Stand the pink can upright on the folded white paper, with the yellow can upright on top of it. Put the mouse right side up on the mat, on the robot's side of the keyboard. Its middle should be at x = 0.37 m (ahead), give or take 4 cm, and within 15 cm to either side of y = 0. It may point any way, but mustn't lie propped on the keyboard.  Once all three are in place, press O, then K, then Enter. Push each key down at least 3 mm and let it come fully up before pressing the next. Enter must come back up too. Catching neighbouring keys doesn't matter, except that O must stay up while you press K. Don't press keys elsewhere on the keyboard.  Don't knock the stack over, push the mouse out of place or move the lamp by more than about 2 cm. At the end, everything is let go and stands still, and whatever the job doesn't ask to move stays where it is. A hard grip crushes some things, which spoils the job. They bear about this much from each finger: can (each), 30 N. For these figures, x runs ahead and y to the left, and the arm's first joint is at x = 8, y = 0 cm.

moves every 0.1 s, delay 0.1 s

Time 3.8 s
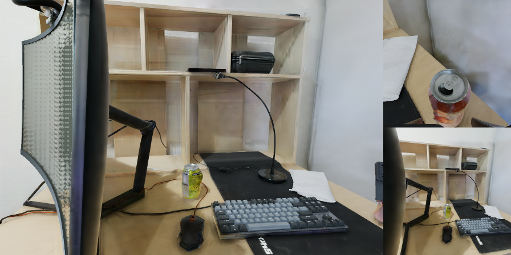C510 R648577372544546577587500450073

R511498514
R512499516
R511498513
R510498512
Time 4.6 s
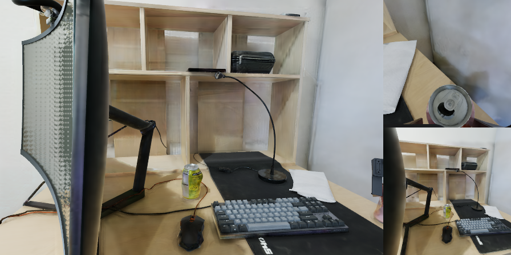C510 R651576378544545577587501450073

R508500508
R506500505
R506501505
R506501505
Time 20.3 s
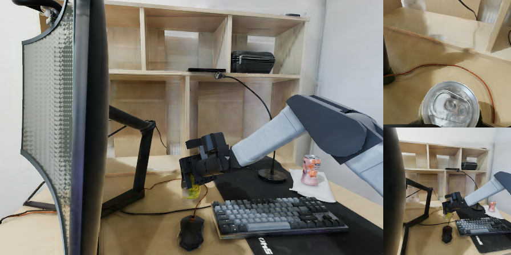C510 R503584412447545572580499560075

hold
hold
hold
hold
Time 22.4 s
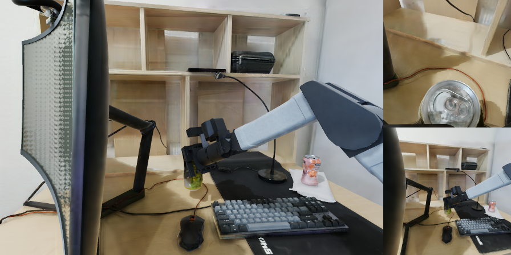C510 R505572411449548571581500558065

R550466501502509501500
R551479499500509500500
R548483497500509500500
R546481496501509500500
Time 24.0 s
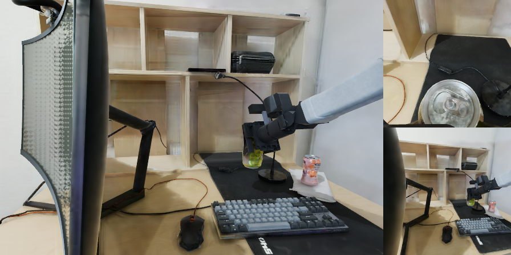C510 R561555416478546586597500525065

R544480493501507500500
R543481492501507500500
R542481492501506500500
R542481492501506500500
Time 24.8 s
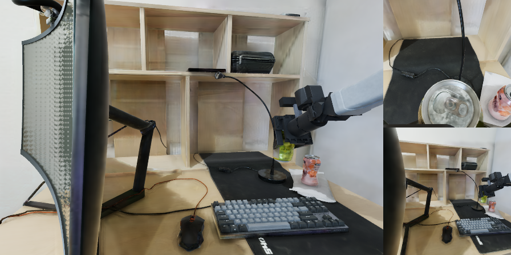C510 R589549417495546589600500505065

R517486491
R516484492501500500500
R513482493
R509480494504500499500
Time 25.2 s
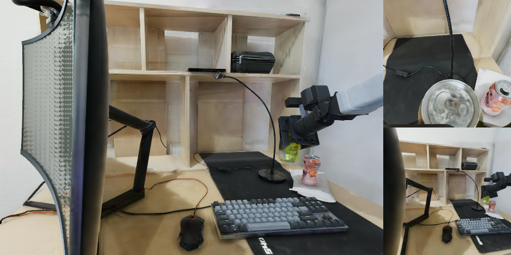C510 R594550417498548588600500502065

R506478495504499499500
R507477495505499499500
R510476495505500499500
R511476496505500499500
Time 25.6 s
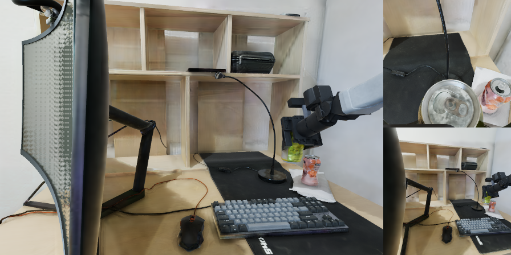C510 R596550416499549587600500501065

R508477496504499499500
R504478496504498499500
R501478496504498499500
R500477497505498499500
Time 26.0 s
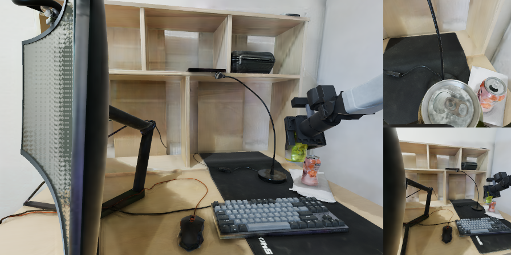C510 R599550416501549587600501499065

R500476497505498499500
R500476497505498499500
R500478497505498499500
R500483499504498499500
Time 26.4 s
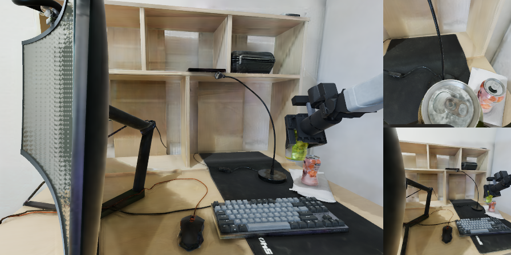C510 R599547415500547588600500500065

R500493500
hold
R500505501
R500506501
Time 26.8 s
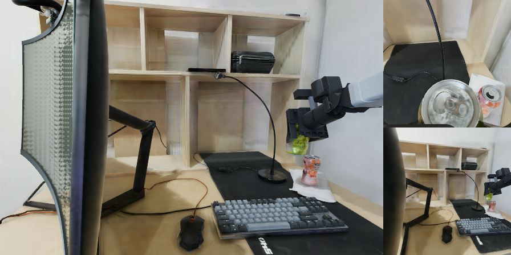C510 R599543415499544590600499501065

R500505501
R500505501
R500505501
R500505501
R500505500
R500505500
R500505500
R500505500
R501505500
R500505501
R500504500
R500504500
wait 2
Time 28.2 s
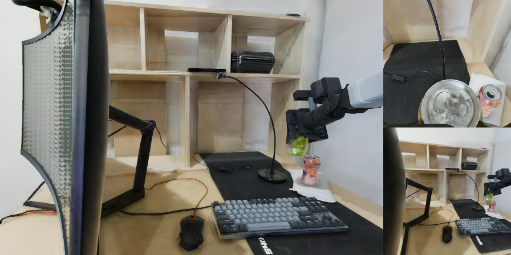C510 R599544415499545589600499502065

hold
R509501506500502500500
R518501513500504500500
R528500521500505500500
R533494526501506500500
R534488528502506500500
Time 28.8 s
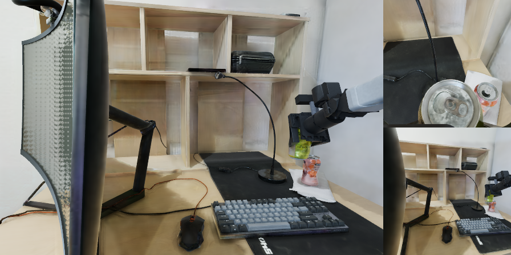C510 R605548419503547588600499497065

R532487526502505500500
R530490525501505500500
R530495523499505500500
R530499522498505500500
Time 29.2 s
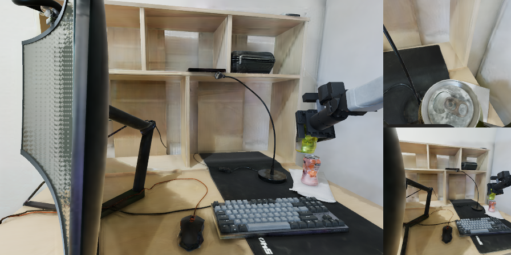C510 R616545429510543590599499490065

R529500520497505501500
R521499513497503501500
R517500510497503501500
R514500508497503501500
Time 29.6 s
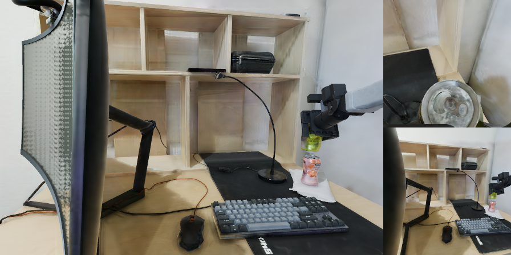C510 R626546436515543589599499484065

R512500509498502501500
R509504506
R505507501
R502508499
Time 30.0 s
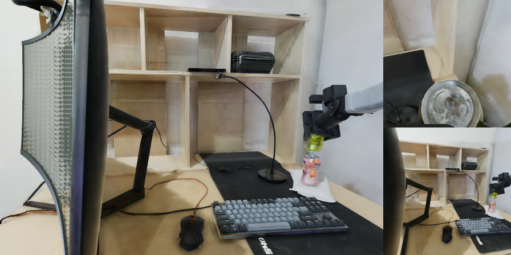C510 R630547439516544588598499482065

R499508499
R499510499
R499512499
R499512500
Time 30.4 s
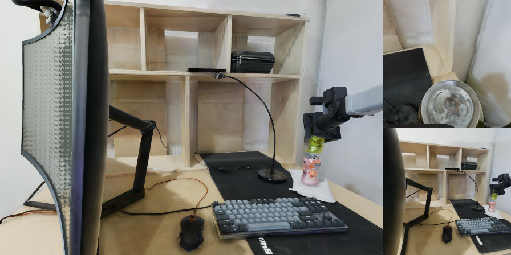C510 R630549439517545588598499482065

R499510501
R499506502
R499504502
R499502502
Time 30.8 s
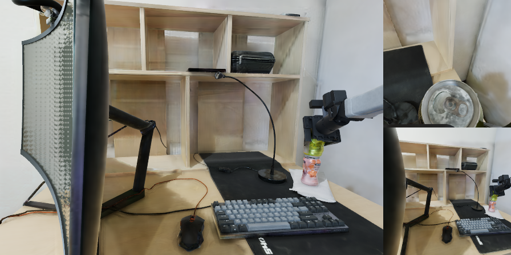C510 R630552439516546587598499482065

R499502501
R499502501
R499503501
R499502500
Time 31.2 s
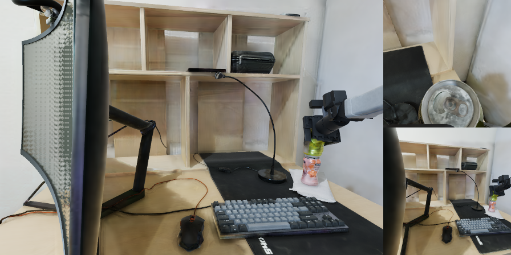C510 R630552439517545588598499482065

hold
hold
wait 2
R499500500500500500514
R499500500500500500510
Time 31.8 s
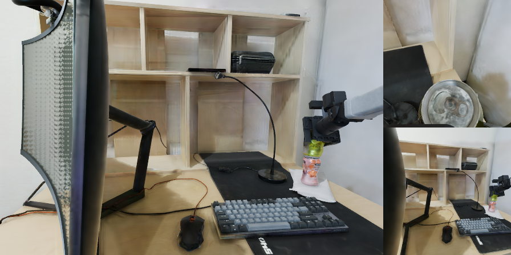C510 R630552439516545588598500482066

R499500500500500500508
hold
hold
hold
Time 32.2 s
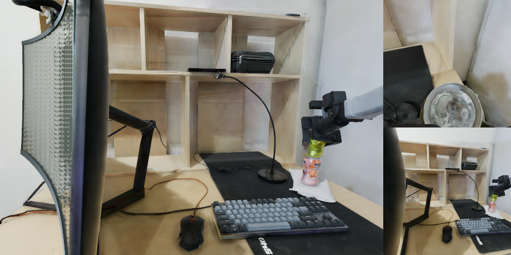C510 R630552439516545588598500482075

R498499490
R497498481
R495495470
R494477466503501499500
R493458466508500498500
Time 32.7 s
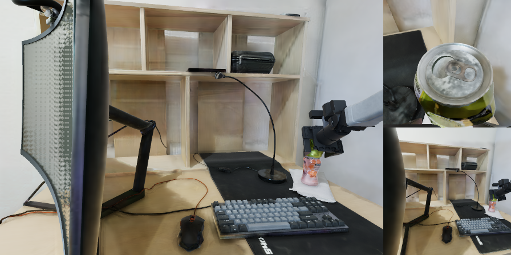C510 R629563431515553583598500482075

R493448466511500498500
R488453467510500498500
R481463468507500498500
R473476473503500499500
